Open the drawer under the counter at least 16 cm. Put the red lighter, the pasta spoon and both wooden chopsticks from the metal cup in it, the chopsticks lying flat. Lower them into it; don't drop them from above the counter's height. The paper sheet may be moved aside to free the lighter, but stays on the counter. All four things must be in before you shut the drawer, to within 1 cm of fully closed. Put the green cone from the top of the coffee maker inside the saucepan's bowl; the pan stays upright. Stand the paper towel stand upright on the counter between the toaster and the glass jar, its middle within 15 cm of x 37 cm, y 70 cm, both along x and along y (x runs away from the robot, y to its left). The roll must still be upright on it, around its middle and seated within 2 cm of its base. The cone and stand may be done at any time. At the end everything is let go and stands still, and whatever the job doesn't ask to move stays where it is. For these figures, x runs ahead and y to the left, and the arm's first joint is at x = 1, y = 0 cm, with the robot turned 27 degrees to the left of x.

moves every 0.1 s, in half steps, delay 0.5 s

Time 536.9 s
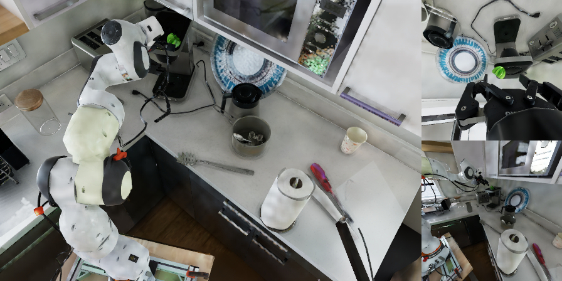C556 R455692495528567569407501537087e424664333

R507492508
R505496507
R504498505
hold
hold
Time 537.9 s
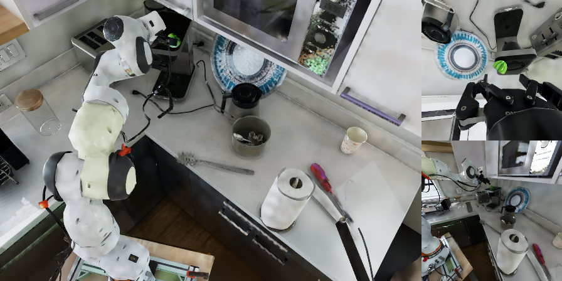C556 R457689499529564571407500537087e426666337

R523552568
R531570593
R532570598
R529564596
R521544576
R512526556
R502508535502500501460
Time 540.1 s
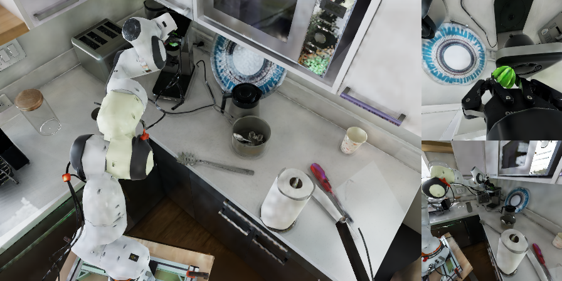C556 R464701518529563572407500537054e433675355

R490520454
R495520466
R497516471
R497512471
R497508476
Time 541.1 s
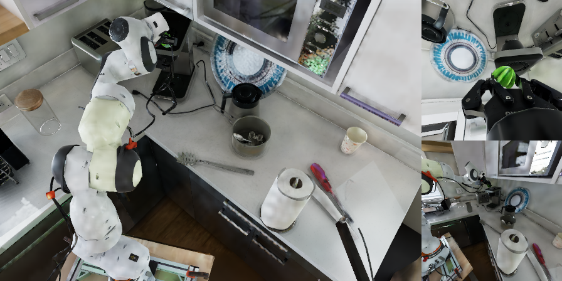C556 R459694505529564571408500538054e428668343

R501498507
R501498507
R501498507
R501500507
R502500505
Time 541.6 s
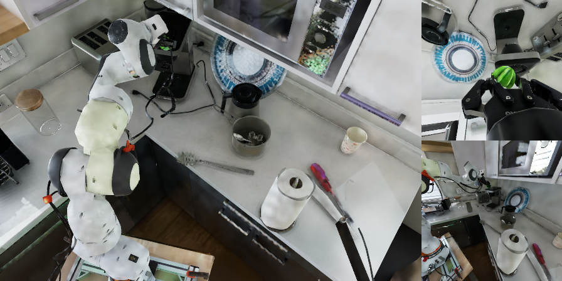C556 R458695502529565570407501537054e427667340

R502500505
R502500505
R502500505
R502500505
R500498504
R500498504
R501496503
R501496503
R501498503
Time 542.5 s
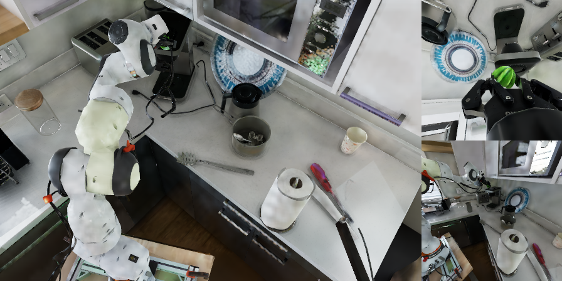C556 R458695503528565571407500537054e428667340

hold
hold
hold
hold
hold
R517512480497504501490
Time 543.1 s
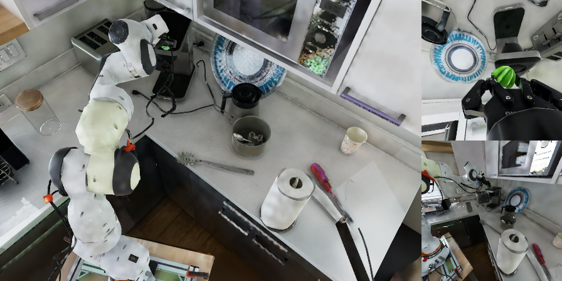C556 R458695503528564571407500537054e428667341

R534526461495506504490
R566550426489512508490
R592570392485516508490
R608582367482518509490
R612586351481520510490
R613588352481520510490
R614588354481520510490
R617590362478518511490
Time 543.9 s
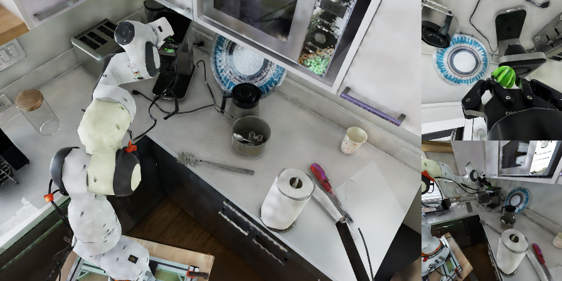C556 R464698501528567569408498539054e428667340

R619592371478518511490
R624592380477518513490
R625592387479520514490
R627590399479520514490
R631592408479518514490
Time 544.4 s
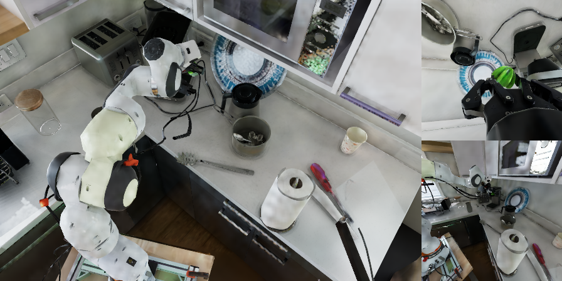C556 R488714481531576557414497550054e429664333

R634594416479518514490
R637590423479518514490
R634596434478518516490
R627602442476516519490
R600618460472512524490
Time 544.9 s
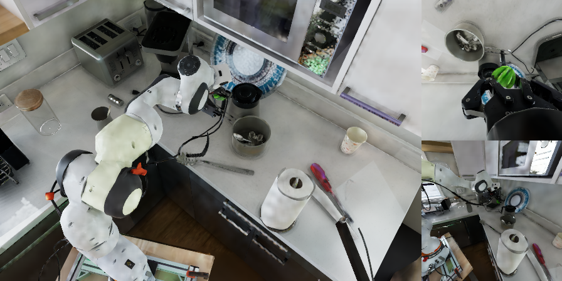C556 R512728463531583545420498560054e432665331

R578632475470510527490
R548638494469506529490
R530640507468504531490
R520622510472502528490
R517604511476502524490
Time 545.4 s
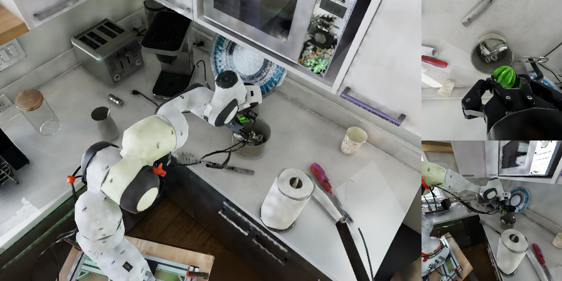C556 R539749446527592529428499569054e444670339

R514572507483502516490
R512546502488504510490
R508520497493504505490
R505502494495504504490
R501496489496504503515
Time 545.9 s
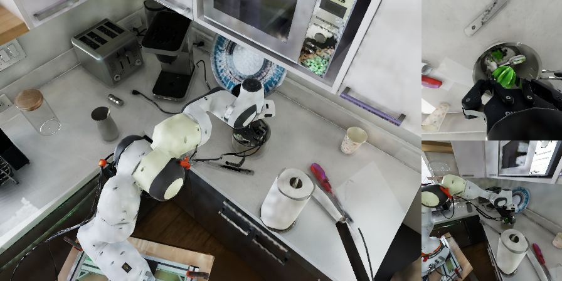C556 R546775445510599511429500571054e458682352

R499496488496504503515
R499496488496504503515
R499496488496504503509
R498496490
R499498493
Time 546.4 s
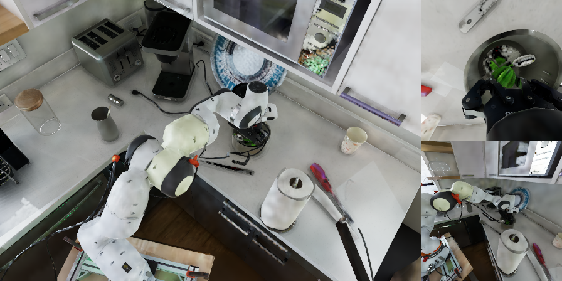C556 R548784447506600506429500571054e463690358

R500500496
hold
hold
hold
hold
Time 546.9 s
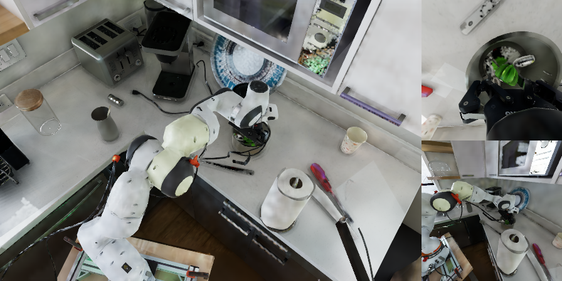C556 R548783446505600505429500571069e463690358

hold
R500472496505500494500
R497444494511500488500
R494402490521500477500
R485372481526500471500
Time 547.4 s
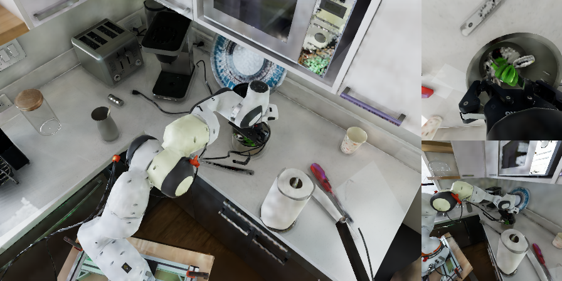C556 R548783445504600505430500572069e463690358

R457376444534506475472
R433392408538512479472
R409450367538520493475
R392500335538526504484
R383536317536530512494
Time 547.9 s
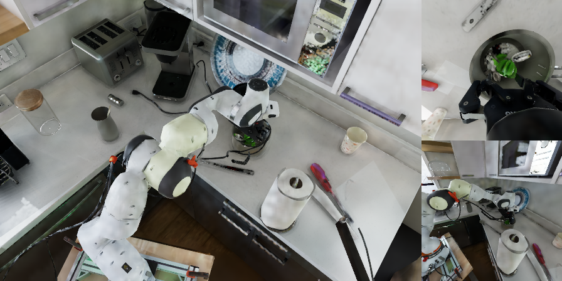C556 R550776447510599511431499572069e460686355

R382550312536530514500
R383550313534530513500
R387546315535530511500
R390544317535530511500
R397544318535530511500
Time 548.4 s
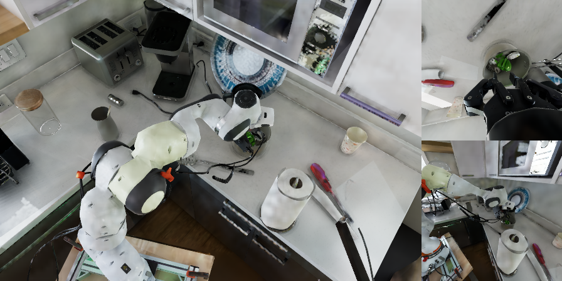C556 R543761433518593531441485579042e446670337

R412548319536532512500
R426554322538534513500
R457564327538536513500
R482572335539536516500
R513578354540534519500
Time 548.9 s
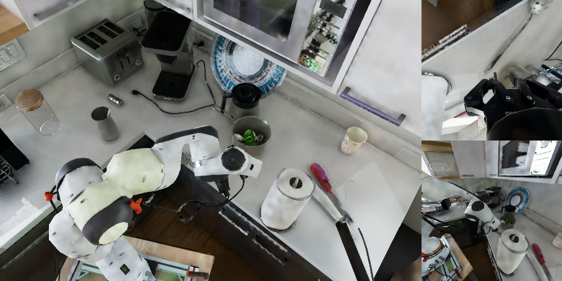C556 R529770406514587547461461584041e431662320

R542582368540534519500
R575588381535532519500
R602598386529530518500
R621608389524528519500
R629620391521528520500
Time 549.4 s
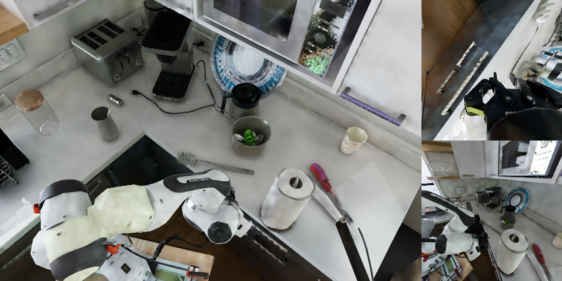C556 R522782370519573566492435575041e425662304

R616624403517524520500
R600622412514520521500
R573604434510514516500
R554584454508510515500
R531556475505506512500
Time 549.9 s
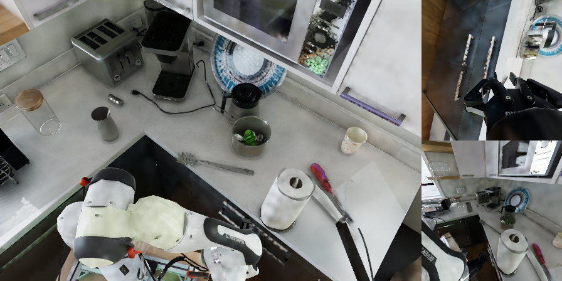C556 R534790350527555579515416553041e441664311

R514534490504504509500
R505520496502504505500
R498512499502504505500
R495510497502504505500
R492510498
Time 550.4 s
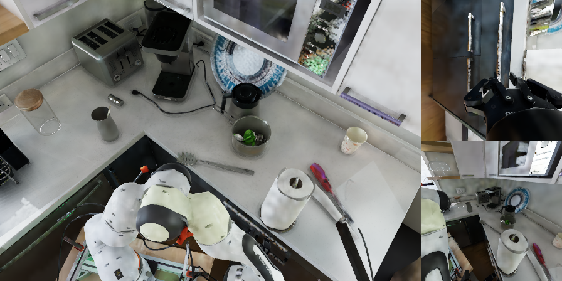C556 R554806334534548581529413539041e471680326

R493510496
R493510496
R495508497
R496504500
R496502500
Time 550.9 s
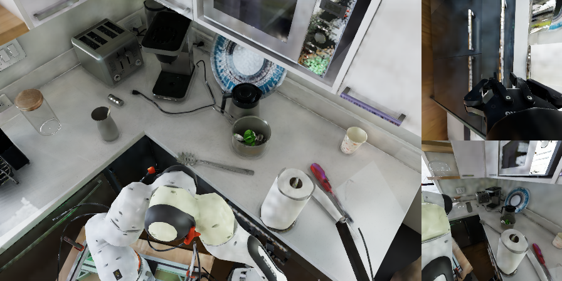C556 R556809334533548581531413538041e475683327

hold
hold
hold
hold
hold
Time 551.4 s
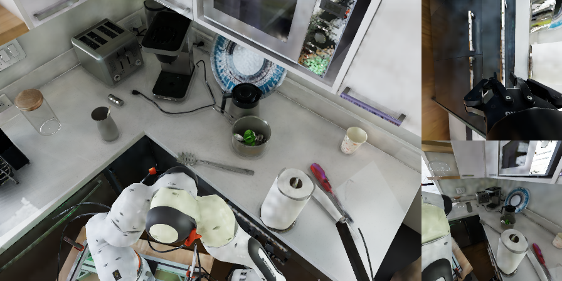C556 R555810333533547581533413537041e475684326

R499496502
R498496504
R503502515
R508510527
R513516536
R517520541
R520524540
R524528537
R524530533
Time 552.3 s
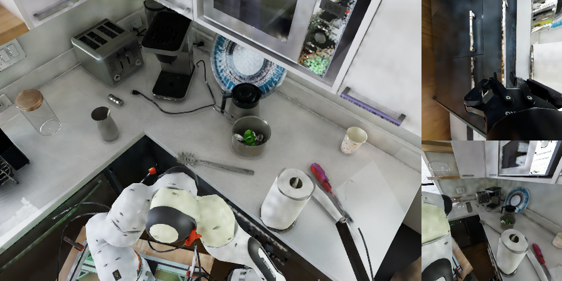C556 R555811334533548581533414538041e475684327

R525534529
R524530519496498498460
R520526510496498498460
R517520502496498498462
R514516498496498498472
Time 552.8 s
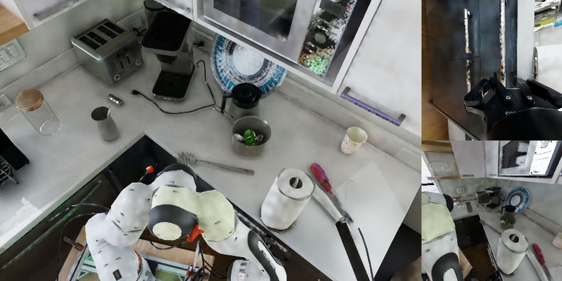C556 R556812342534547581534413536041e475685329

R512518495496498500482
R512520495496498500485
R496520478496498500485
R480520460496498500485
R456518432
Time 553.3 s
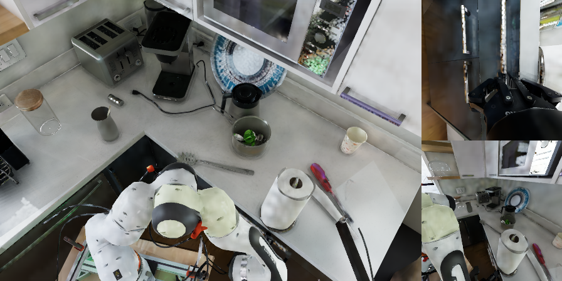C556 R558814345534547581533413536018e476686330

R434518407
R408518378
R392518358
R384516347
R384516347
R393516359
R405514371
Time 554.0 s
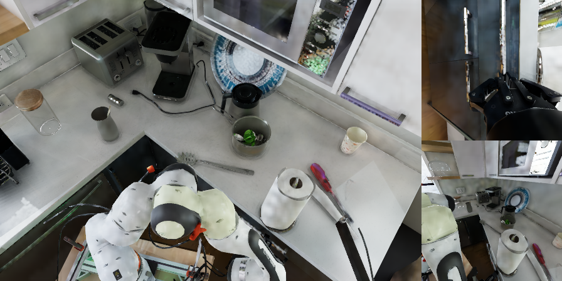C556 R556814343534547582533413536016e476686330

R422514390
R435514405
R449514421
R458514433
R464514439
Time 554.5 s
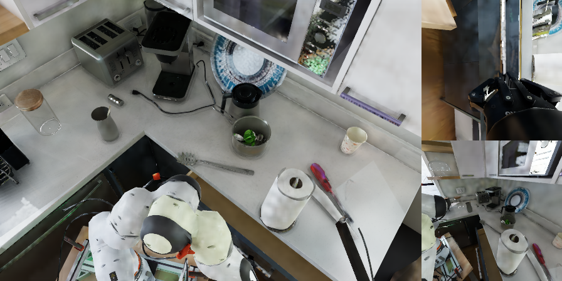C556 R537814321533546582533413536016e475683319

R467514442
R474514450
R479514458
R491514470
R500514482
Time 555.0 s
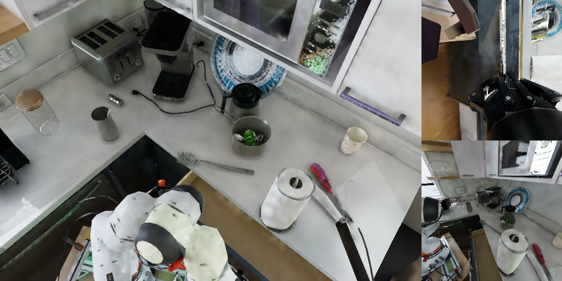C556 R527814309534547582533413536016e475682313

R500514482496498500526
R500514482496498500526
R500514482496498500525
R501512485497498501516
R503510486498498499507
R503508486
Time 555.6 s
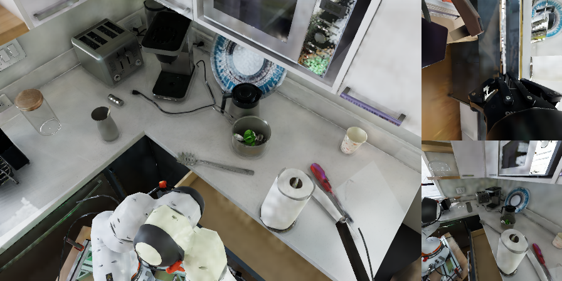C556 R525814308534547582533413536016e475682312

R504506488
R502500492
R501496498
R501494503
R501494503
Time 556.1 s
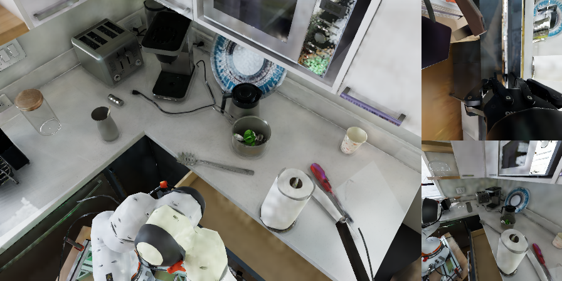C556 R525815307533548581533414538042e476682312

R501494503
hold
hold
hold
hold
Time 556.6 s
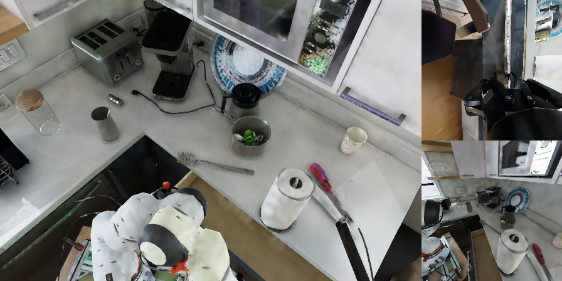C556 R526816305533549581533414539042e477684312

R492482480
R483462459
R486414466492494485500
R493368483486490470500
R509330518481486454500
R516316551476484447500
